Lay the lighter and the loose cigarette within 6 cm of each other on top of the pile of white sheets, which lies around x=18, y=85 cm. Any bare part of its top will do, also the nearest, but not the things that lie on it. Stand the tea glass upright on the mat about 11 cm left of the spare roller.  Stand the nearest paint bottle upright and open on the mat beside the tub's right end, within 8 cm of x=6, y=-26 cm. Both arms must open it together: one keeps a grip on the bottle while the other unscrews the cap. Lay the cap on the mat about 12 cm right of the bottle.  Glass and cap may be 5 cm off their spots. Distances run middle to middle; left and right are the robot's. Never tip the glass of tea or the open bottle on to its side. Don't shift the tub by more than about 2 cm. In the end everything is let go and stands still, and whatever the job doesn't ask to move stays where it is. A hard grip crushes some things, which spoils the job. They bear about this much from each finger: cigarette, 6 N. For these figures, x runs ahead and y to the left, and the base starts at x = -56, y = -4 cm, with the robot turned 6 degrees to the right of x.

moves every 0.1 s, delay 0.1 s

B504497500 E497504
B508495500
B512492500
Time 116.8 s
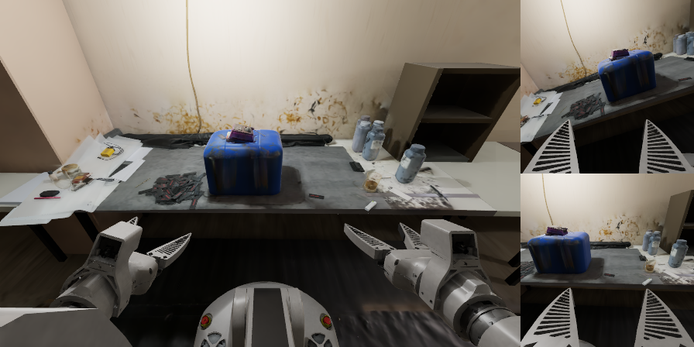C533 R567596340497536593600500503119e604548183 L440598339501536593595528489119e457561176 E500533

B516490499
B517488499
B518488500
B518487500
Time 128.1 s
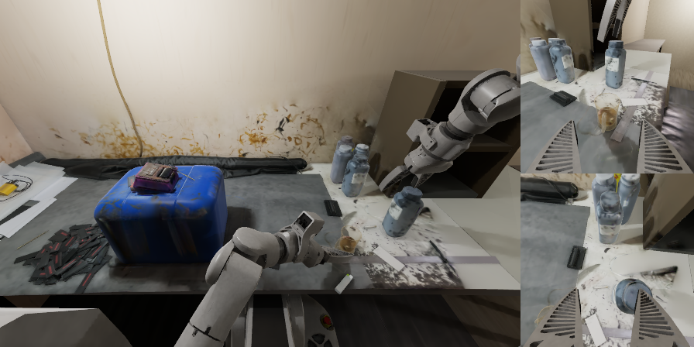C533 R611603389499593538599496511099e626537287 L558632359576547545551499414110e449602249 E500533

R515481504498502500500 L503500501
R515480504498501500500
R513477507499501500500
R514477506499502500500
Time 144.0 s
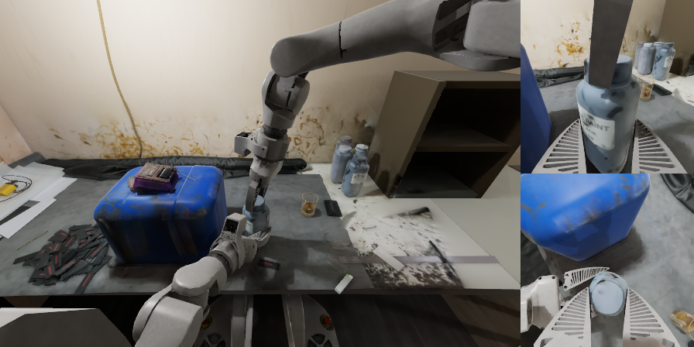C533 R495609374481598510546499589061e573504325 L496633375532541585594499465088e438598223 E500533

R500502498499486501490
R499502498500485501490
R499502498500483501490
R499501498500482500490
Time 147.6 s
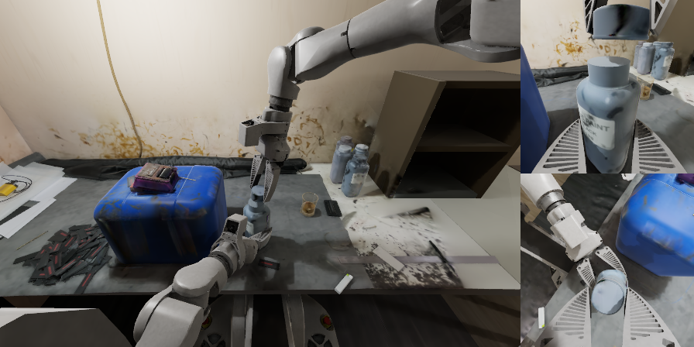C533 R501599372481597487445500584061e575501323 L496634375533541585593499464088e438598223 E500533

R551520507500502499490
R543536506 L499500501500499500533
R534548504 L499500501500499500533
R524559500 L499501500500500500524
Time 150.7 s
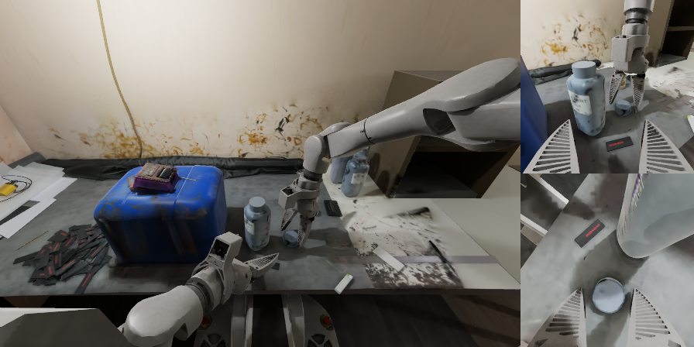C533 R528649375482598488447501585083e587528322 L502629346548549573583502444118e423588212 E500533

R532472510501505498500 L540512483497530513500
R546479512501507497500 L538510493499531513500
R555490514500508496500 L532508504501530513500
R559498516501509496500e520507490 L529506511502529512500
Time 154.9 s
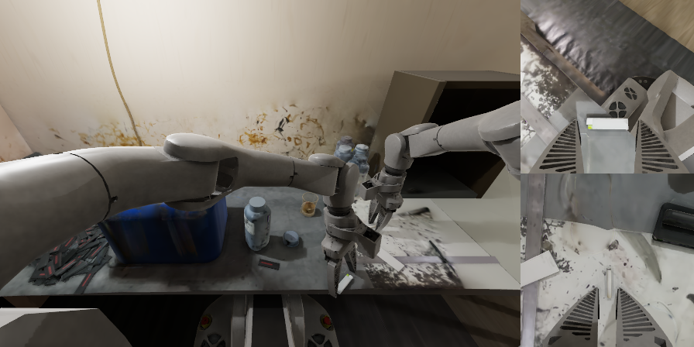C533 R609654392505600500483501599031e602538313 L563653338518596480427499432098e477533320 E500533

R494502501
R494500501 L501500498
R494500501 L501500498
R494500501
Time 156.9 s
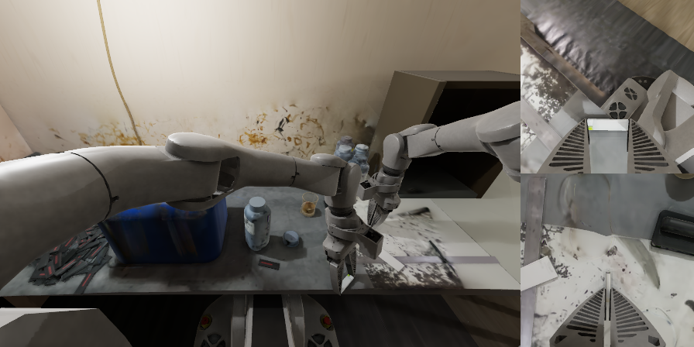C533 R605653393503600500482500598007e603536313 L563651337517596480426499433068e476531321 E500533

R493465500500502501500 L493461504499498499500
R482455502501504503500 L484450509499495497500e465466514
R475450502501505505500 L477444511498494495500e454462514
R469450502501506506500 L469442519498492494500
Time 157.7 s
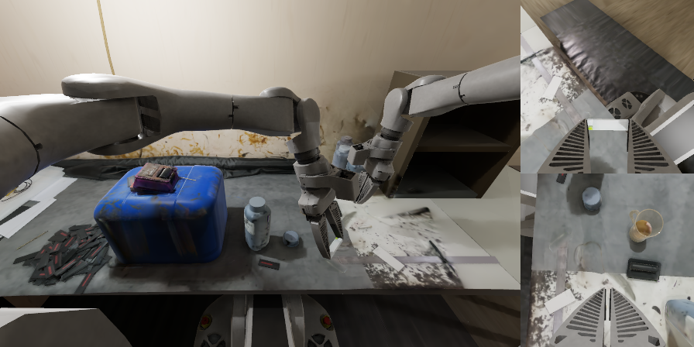C533 R582619392488599501495498600007e608514310 L546611342536590476439502421068e441512326 E500533

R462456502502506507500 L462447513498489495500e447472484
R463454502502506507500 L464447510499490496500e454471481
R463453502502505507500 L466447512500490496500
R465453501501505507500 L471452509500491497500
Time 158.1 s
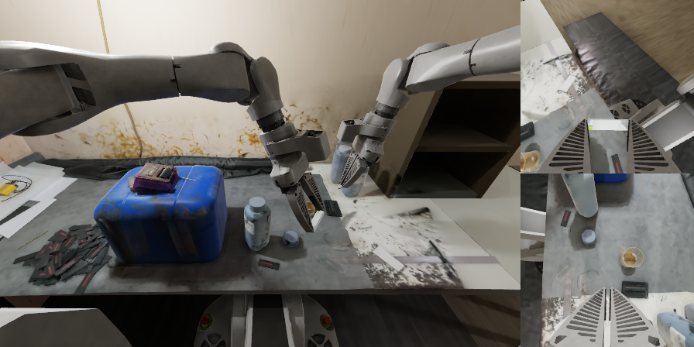C533 R567603393479598504502496600007e609506309 L534592345544587478450503414068e424504321 E500533

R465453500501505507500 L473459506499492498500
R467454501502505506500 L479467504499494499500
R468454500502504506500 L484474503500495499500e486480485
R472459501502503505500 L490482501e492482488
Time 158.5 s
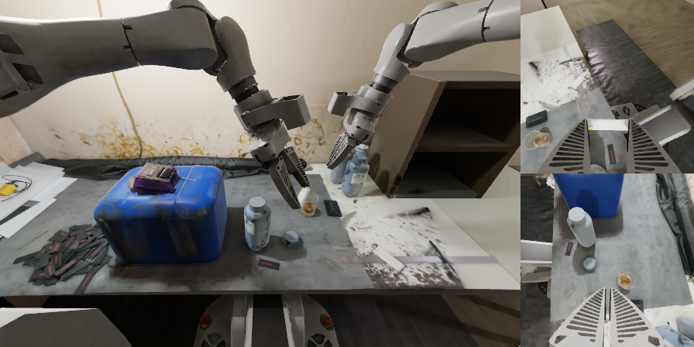C533 R551582393468594508510495599007e608499308 L523577346548585480459502409068e413497314 E500533

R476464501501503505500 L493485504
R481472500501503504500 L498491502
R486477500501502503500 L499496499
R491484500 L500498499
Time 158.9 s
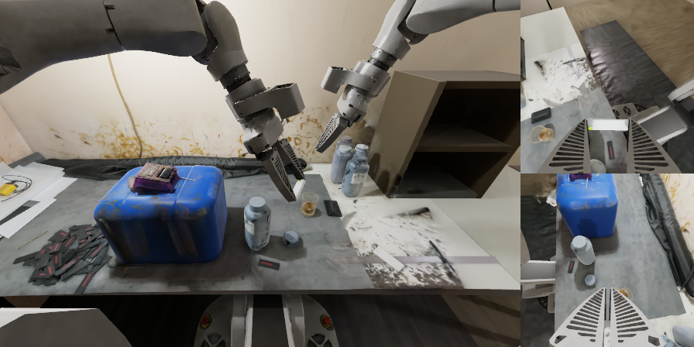C533 R542570393462592511513494599007e607495307 L522573347549586483461504408068e411493311 E500533

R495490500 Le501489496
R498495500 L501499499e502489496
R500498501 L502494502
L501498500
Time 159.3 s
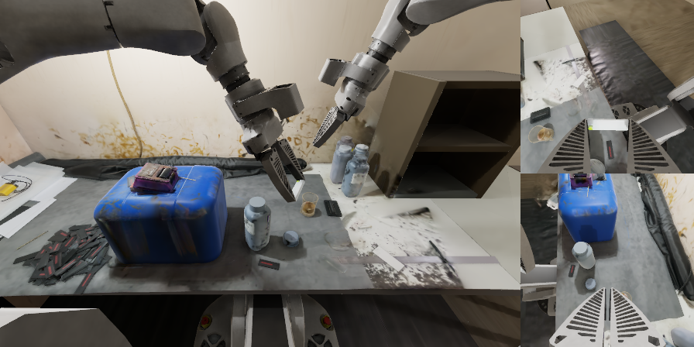C533 R540568393462592511513494599007e606493307 L522572347549585483460504408068e412491311 E500533

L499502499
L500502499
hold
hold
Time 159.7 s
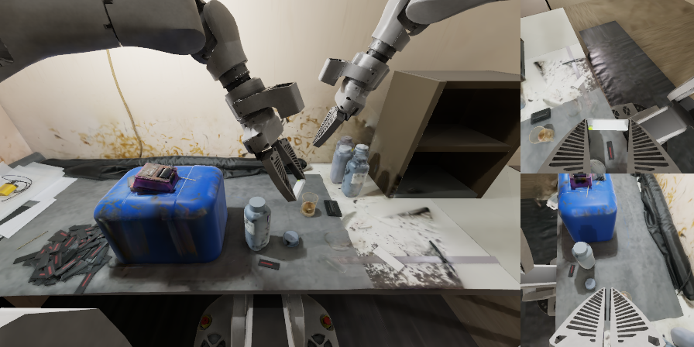C533 R540568393462592511513494599007e606493307 L522573347549585482460504408068e412491311 E500533

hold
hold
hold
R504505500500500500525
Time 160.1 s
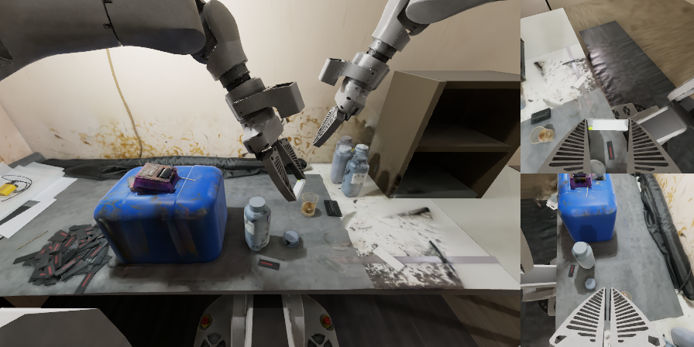C533 R540568393462592511513494599007e606493307 L522573347549585482460504408068e412491311 E500533

R508509500500500499525
R519523500500498496513
R529535500499497494500
R536546499498496493500
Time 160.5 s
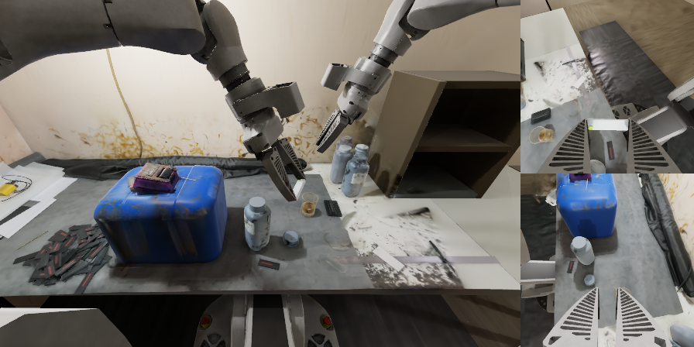C533 R545572393464593510512494599030e607495307 L522573347549585482460504408068e412491311 E500533

R541551499498495492500
R543554498498495491500
R544554498498495491500
R544554498498495491500
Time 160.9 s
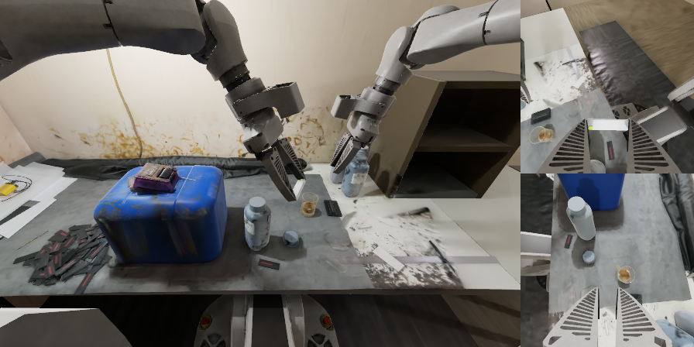C533 R560591393475597506505495600030e609502308 L522573347549585482460504408068e412491311 E500533

R544555498499495491500
R543555497499495491500
R543554497498494491500
R544553497498494491500
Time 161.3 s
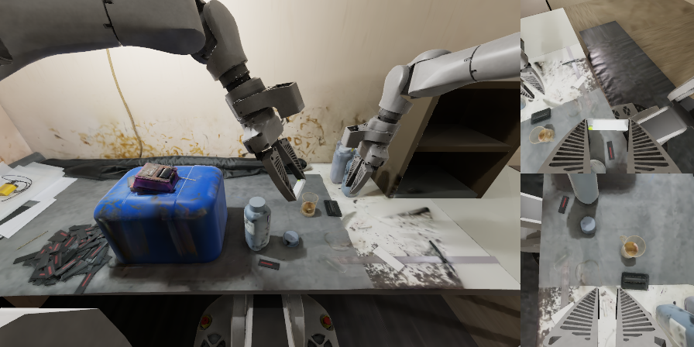C533 R578612393486599504498496600030e609510309 L522573347549585482460504408068e412491311 E500533

R543553497498494491500
R537547496498495492500
R533542496499495493500
R527534496499496494500
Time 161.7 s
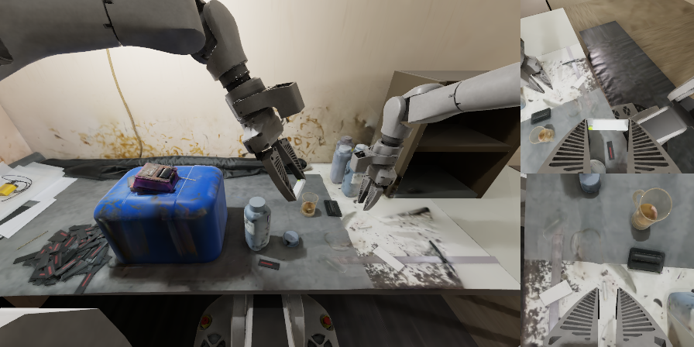C533 R595632393498600502490498599030e608519311 L522573347549585482460504408068e412491311 E500533

R523528495499497495500
R515519497499497497500
R511513497499498498500
R507508497
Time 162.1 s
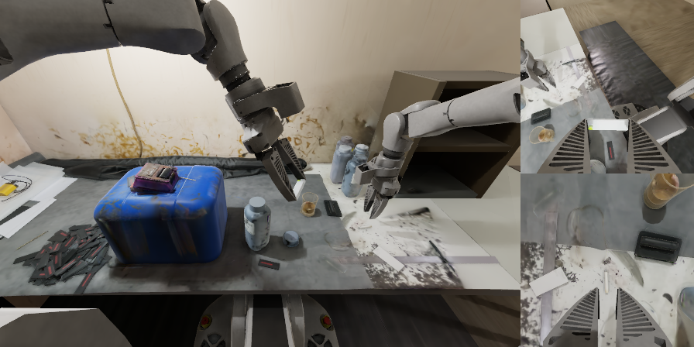C533 R601639393502600501487499599030e607524312 L522573347549585482460504408068e412491311 E500533

R504504497
R503503498
R503503498
R503503498
R502502499
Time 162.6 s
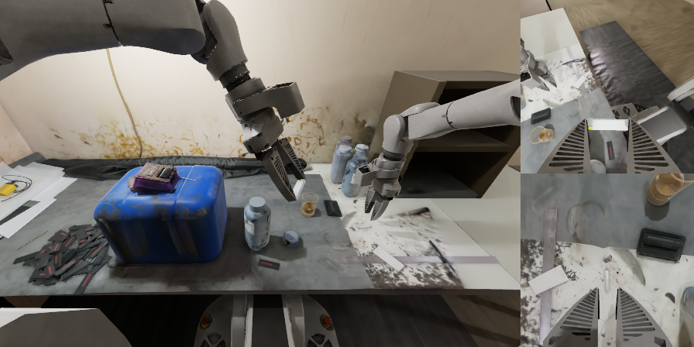C533 R602640392503600501487499599030e606525312 L522573347549585482460504408068e412491311 E500533

hold
hold
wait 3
R500503500
R501506499500499500500
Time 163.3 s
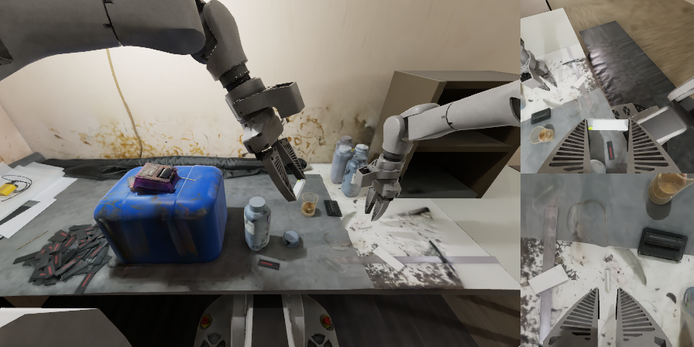C533 R602641392503600501486500599030e606526312 L522573347549585482460504408068e412491311 E500533

R501513499500498500500
R501519500500498499500
R501523499
R500523499500498500500
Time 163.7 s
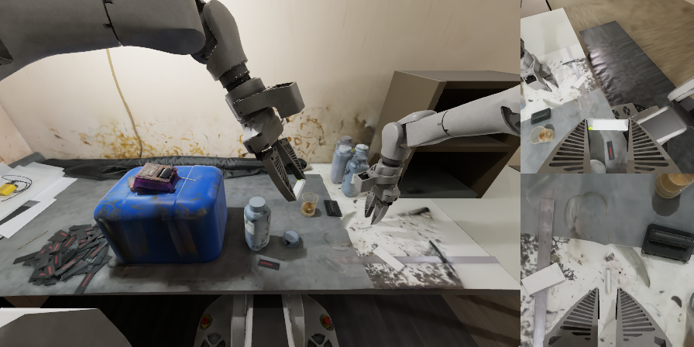C533 R603646392504600501484500599030e605529313 L522573347549585482460504408068e412491311 E500533

R499519500
R497515501
R497510501
R497506501
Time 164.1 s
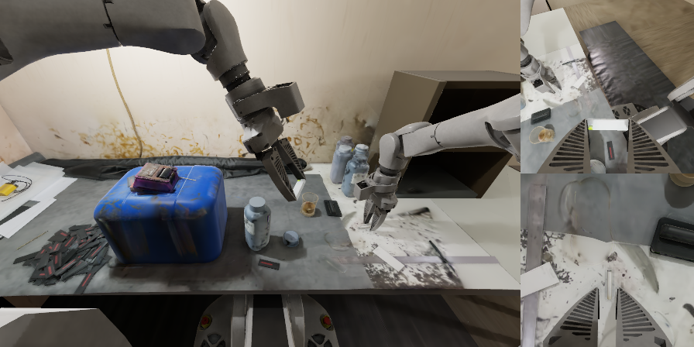C533 R604654391505600501482500598030e603534313 L522573347549585482460504408068e412491311 E500533

R497502502
R497501502
R497501502
R497500501
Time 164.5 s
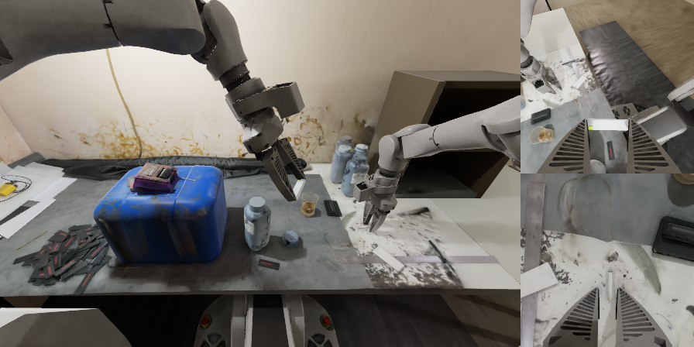C533 R604654391505600501482500598030e603535313 L522573347549585482460504408068e412491311 E500533

R497500501
R497501502
R497501501
R497501501
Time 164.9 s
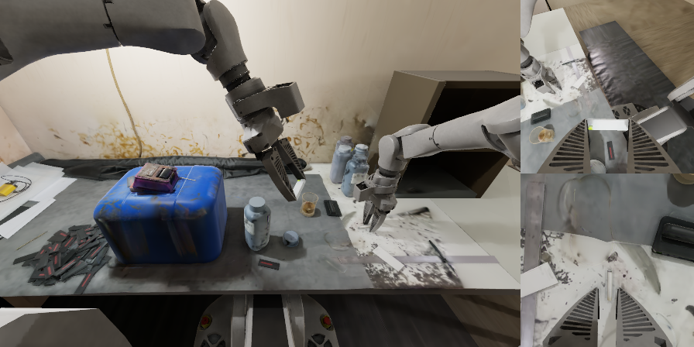C533 R604654392505600501482500598031e603535313 L522573347549585482460504408068e412491311 E500533

R497500501
R497500501
R497501501
R497501501
R497500501
R497500501500501501477
R497501501500501501477
R500500500500500500492 B500500500
R500500500
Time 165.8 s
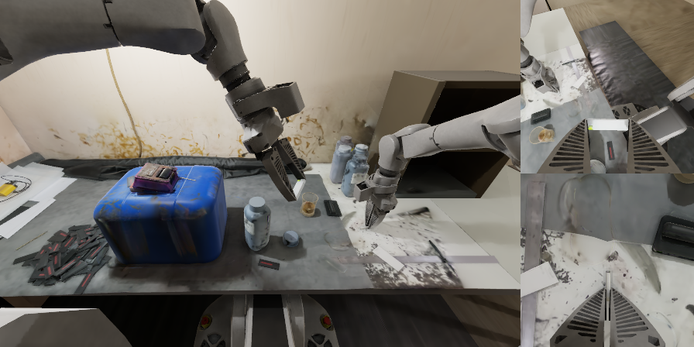C533 R604654392505600501482500598006e603535313 L522573347549585482460504408068e412491311 E500533

hold
hold
hold
hold
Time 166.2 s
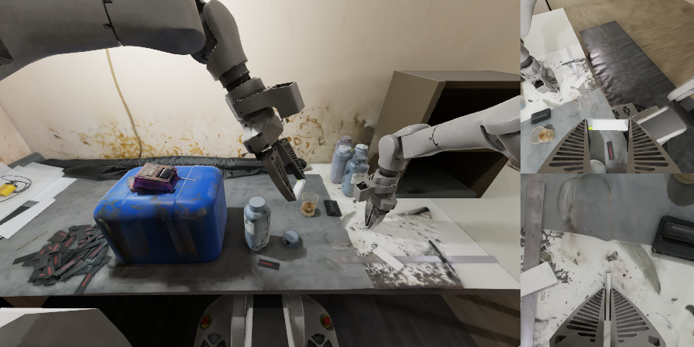C533 R604654392505600501482500598007e603535313 L522573347549585482460504408068e412491311 E500533

R498494500
R498489500
R495475501501502501500
R492464501500504501500
R481453503500505502500
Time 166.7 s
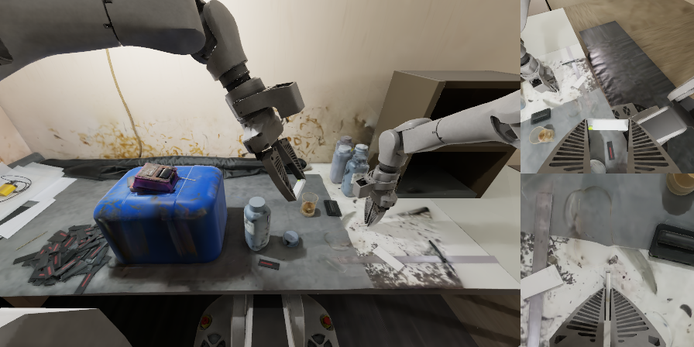C533 R602648391504600500483501598007e605530313 L522573347549585482460504408068e412491311 E500533

R472449504501507503500
R466449504501508503500
R464450504501508503500
R460452504501509504500
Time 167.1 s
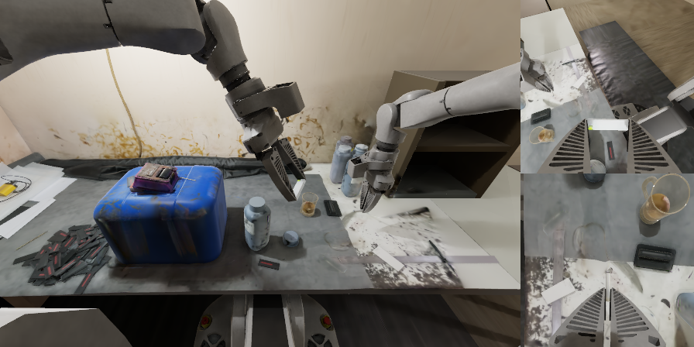C533 R591630391501600499492501600007e606517313 L522573347549585482460504408068e412491311 E500533

R458453504501509505500
R458453504502508506500
R458453503502507506500
R459453503502507508500
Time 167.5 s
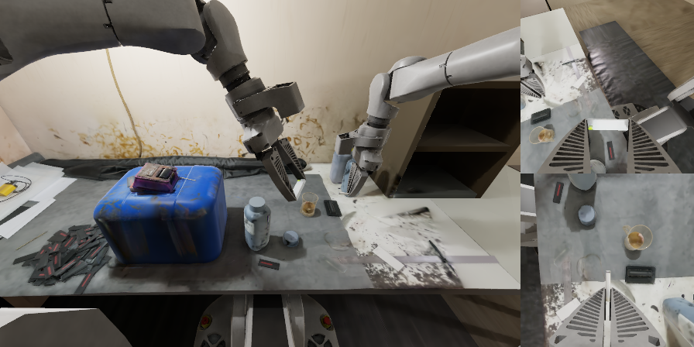C533 R572610392493600501505499600007e604507312 L522573347549585482460504408068e412491311 E500533

R460453503502506510500
R461452502502506511500
R462452502502506512500
R463452502503505513500
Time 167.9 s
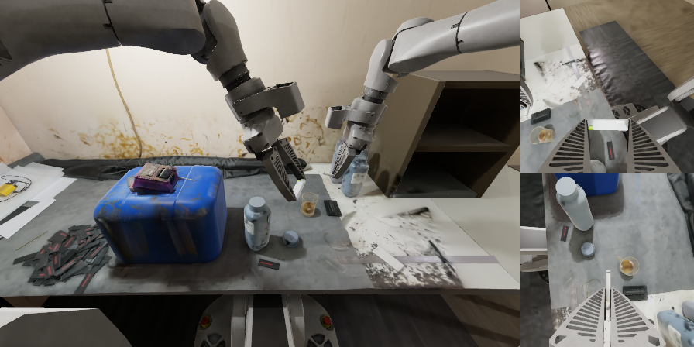C533 R558594393480598505512498599007e604501311 L522573347549585482460504408068e412491311 E500533

R465453502504504514500
R469458502504503513500
R473463502503502512500
R479471502502502510500
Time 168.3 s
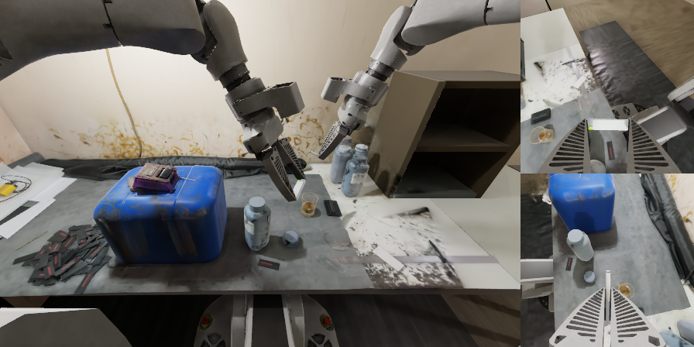C533 R544577393463592510517496599007e607498308 L522573347549585482460504408068e412491311 E500533

R483476502502501509500
R488483501502501506500
R492488501502501504500
R495492500
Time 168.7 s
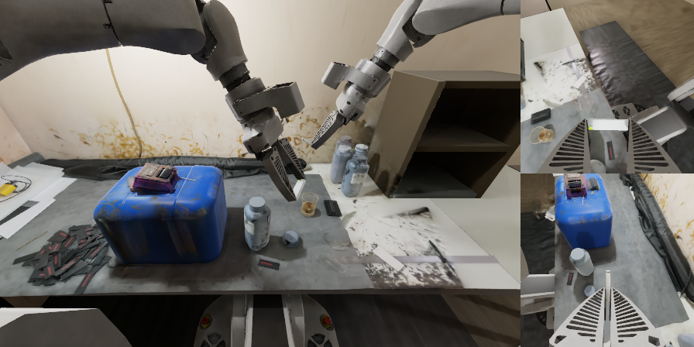C533 R539569394455588513519495598007e609497306 L522573347549585482460504408068e412491311 E500533

R497495500
R497497500
R498497500
hold
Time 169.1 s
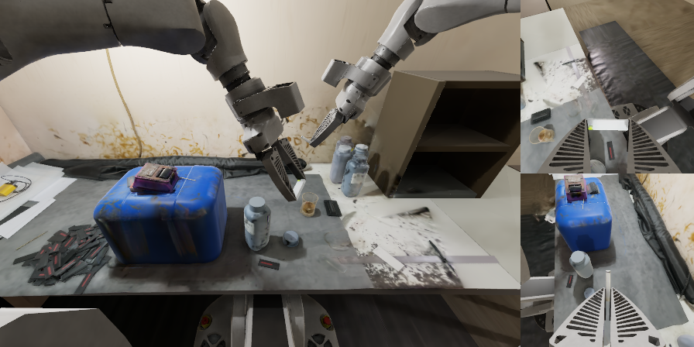C533 R538568394454587514519495598007e610497306 L522573347549585482460504408068e412491311 E500533

hold
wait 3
B500505503
B500510506
B499515508
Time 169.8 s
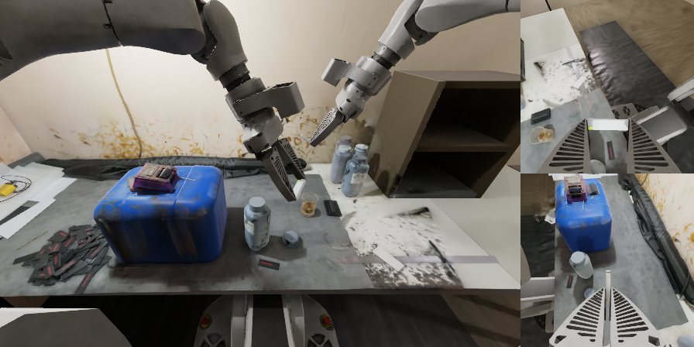C533 R538567394453587514519495598007e609497306 L522573347549585482460504408068e411491311 E500533

B499518509
B499520509
B499521509
B499521509
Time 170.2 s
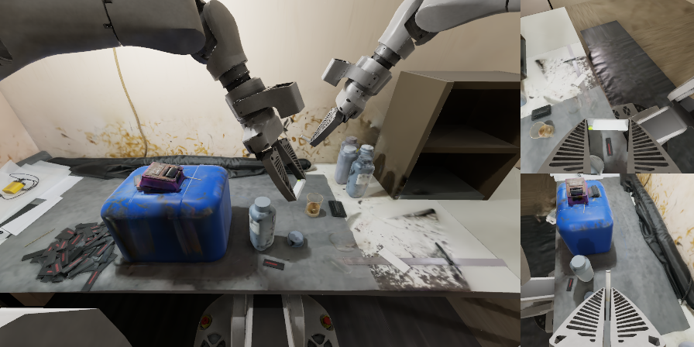C533 R538567394453587514519495598007e610497306 L522573347549585482460504408068e412491311 E500533

B499521510
B498521510
B498521510
B498521510
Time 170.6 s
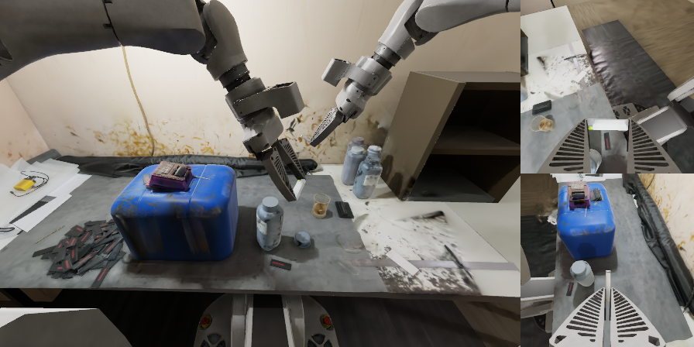C533 R538567394453587514519495598007e610497305 L522573347549585482460504408068e412491311 E500533

B498522510
B498522509
B498522510
B498521510
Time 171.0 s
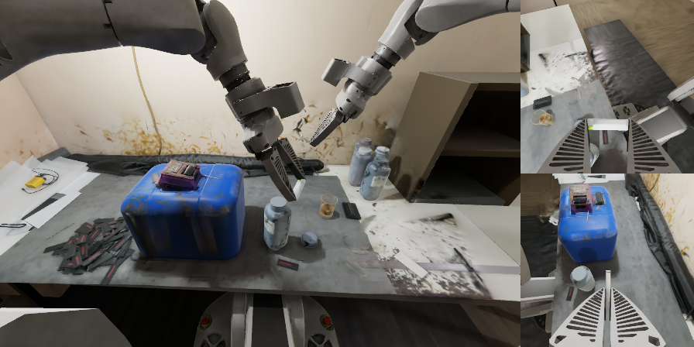C533 R538567394453587514519495598007e610497306 L522573347549585482460504408068e412491311 E500533

B498521510
B498521509
B498521509
B498521509
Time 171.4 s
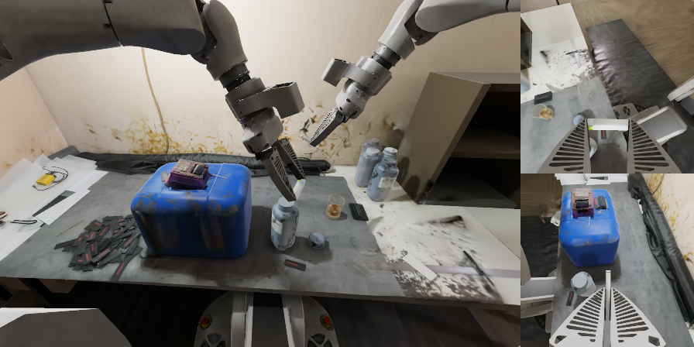C533 R538567394453587514519495598007e610497306 L522573347549585482460504408068e412491311 E500533

B498521510
B498521510
B499521510
B499522510
